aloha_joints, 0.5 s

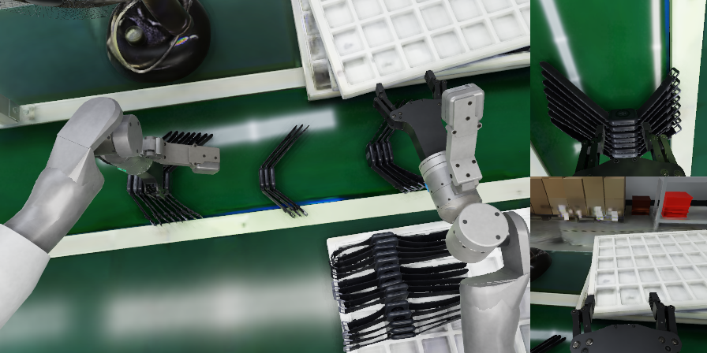R joints 0 9 1 -102 8 27 6, 573 -242 219, 97 11 -23, 12 -99 1, 72. L joints -73 26 95 -58 -3 27 -70, 517 197 58, 0 0 -100, -100 9 0, 49. Camera 295 -39 863, 24 5 -97, -11 -99 -8
[-1.273, 0.455, 1.653, -1.006, -0.053, 0.477, -1.214, 0.68, 0.004, 0.160, 0.013, -1.786, 0.133, 0.471, 0.102, 1.00]

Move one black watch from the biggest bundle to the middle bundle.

[-1.298, 0.436, 1.751, -0.981, -0.148, 0.455, -1.151, 0.68, 0.004, 0.160, 0.013, -1.786, 0.133, 0.471, 0.102, 1.00]
